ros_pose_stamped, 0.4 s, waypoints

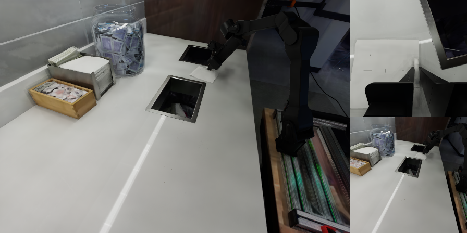R 362 -344 16, 49 -7 -87, -16 -99 0, 7. Camera 287 504 398, 20 -72 -67, -94 -33 8
pose: {position: {x: 0.3618, y: -0.3437, z: 0.0162}, orientation: {x: 0.964, y: -0.077, z: 0.255, w: 0.018}}
gripper: {position: 0.0068}

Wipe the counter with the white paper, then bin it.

pose: {position: {x: 0.4553, y: -0.3443, z: 0.0187}, orientation: {x: 0.958, y: -0.077, z: 0.276, w: 0.022}}
gripper: {position: 0.0000}
